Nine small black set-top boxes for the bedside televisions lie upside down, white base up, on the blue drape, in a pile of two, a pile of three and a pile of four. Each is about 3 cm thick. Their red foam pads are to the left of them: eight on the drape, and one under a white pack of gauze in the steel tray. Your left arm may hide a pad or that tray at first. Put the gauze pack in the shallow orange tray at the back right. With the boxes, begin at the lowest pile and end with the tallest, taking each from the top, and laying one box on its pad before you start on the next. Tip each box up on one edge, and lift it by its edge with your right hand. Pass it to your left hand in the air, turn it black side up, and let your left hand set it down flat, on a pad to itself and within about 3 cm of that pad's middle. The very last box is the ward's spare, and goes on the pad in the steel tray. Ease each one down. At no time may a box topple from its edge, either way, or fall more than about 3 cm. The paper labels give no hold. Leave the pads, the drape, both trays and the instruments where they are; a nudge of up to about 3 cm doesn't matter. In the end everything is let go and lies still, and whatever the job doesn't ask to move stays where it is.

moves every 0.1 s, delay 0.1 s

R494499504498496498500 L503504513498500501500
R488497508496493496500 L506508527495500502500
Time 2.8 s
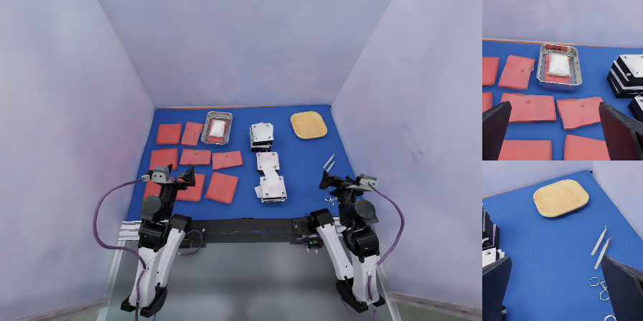C562 R596670329515505599597516484087 L444664335510493599598486489086

R483496512495490494500 L510512540493500503500
R480492514494487492500 L511513548492500503500
R479487513496486492500 L511510548494500503500
R484483508500488494500 L508499534
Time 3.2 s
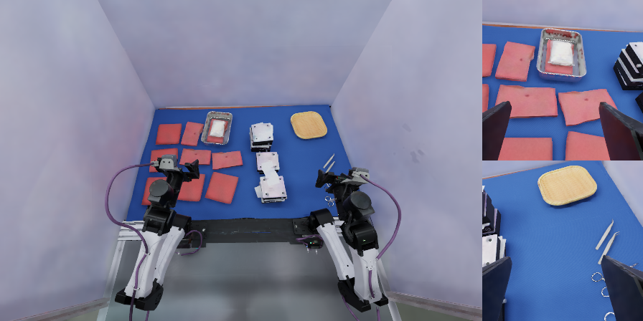C562 R592673333508514599599510491087 L447671346510507599599487491086

R484482508501488495500 L508494533502501501500
R484481509502487495500 L508491534503501501500
R481479512501485494500 L510492542501501502500
R484480511502487495500 L509491535
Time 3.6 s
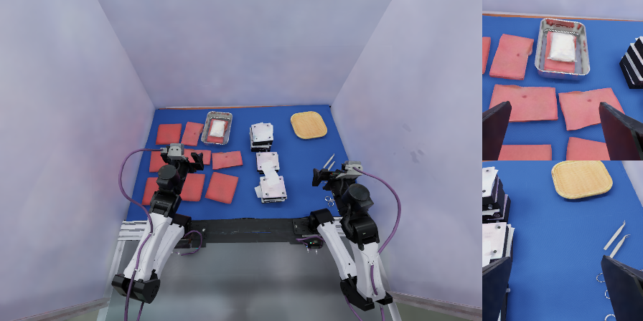C562 R588672336499520598600505500087 L449676357510515598599488492086

R477480512503483495500 L510486535503501502500
R474478512504481495500 L509480536505501501500
R476476514504481495500 L510478542505501502500
R482476512505485496500 L509476536505501501500
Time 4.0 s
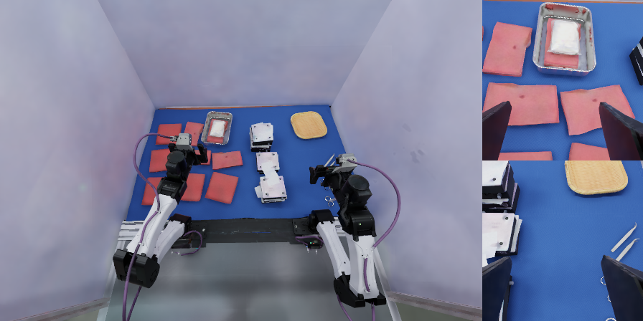C562 R583673339488527596599502512087 L451681368509525596599490493086

R482477513505485496500 L510485537503501502500
R482477513506485496500 L510489537501502502500
R479475515506483496500 L511484543502502502500
R484476513507486496500 L510483537503502501500
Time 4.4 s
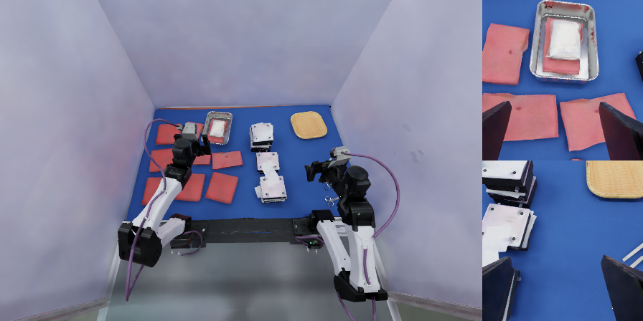C562 R578672343476531592597501525087 L454684379509532594599492493086

R485477513507485497500 L509487536502501502500
R485477514507485497500 L510489537501501502500
R483475516507483497500 L512490545500501502500
R484477514507485498500 L510491536
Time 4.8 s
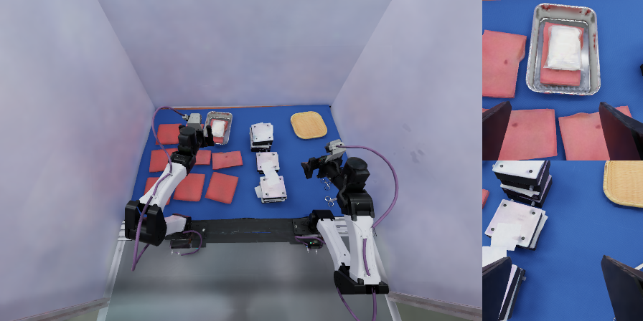C562 R574672347465535587593501537087 L456686390509536593600494493086

R485478513508484498500 L510495534499502502500
R486477513508484499500 L510496534498502503500
R485475516509482499500 L512496543497502503500
R487476514509485499500 L510498533498502503500
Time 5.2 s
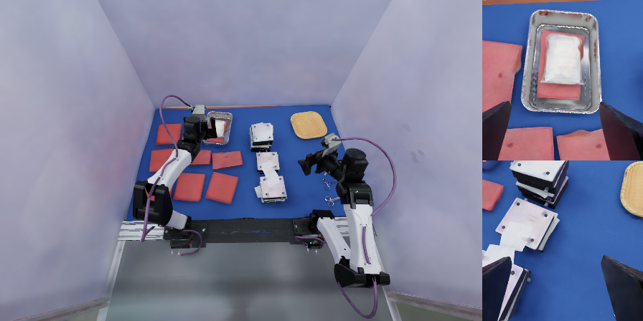C562 R570672350454537581587502549087 L459688402508540591600495493086

R487479514509484500500 L510503531496502503500
R488479511509485500500 L509503528495502503500
R489476512510485500500 L510499532496502503500
R489475511510486500500 L510500529497502503500
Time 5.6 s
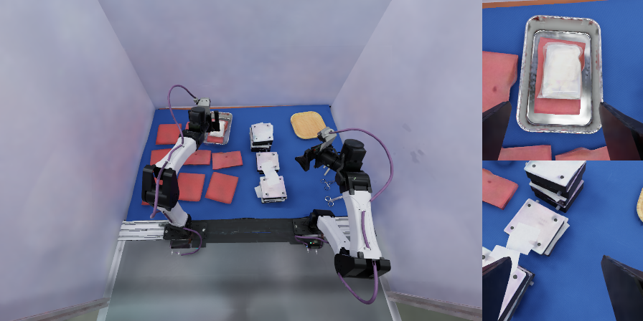C562 R568673355444539573581505559087 L461691413508546589600497493086

R491477509510488500500 L508501519497502503500
R493479507510490500500 L507500515497502502500
R495480506510491500500 L507497513498502502500
R496480506510492500500 L506496512
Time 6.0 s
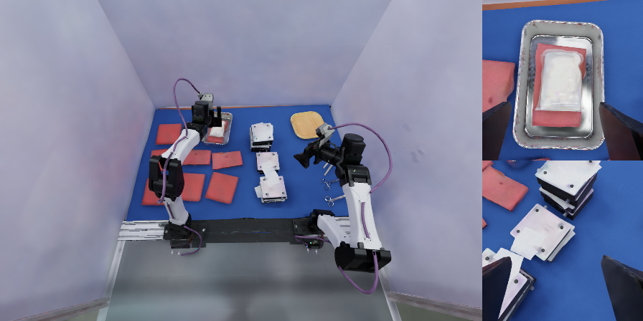C562 R565672358437537568575506566087 L463694419507550586600498493086

R496480506509493500500 L506496510
R496480505509493500500 L506497509500502502500
R497480505509494500500 L506496510
R497481505509494500500 L507495511500502501500
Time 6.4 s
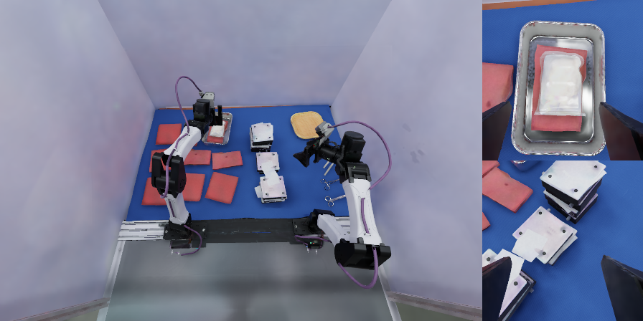C562 R565671359434536566572506569087 L463696422507552585600499493086

R498482504509495500500 L506494509
R498482503508495500500 L506493506
R499481502508496500500 L505493503
R499482502508497500500 L505491502
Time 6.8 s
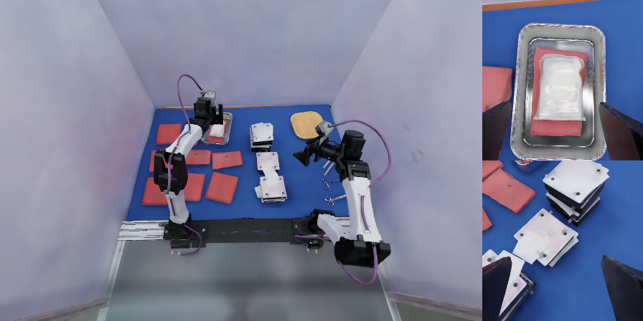C562 R564671360432535564570506571087 L464697424507553584600499493086

R499483502508497499500 L505491503
R499485501507498499500 L505491503
R499489501505499499500 L504491503
R500494500 L503495502
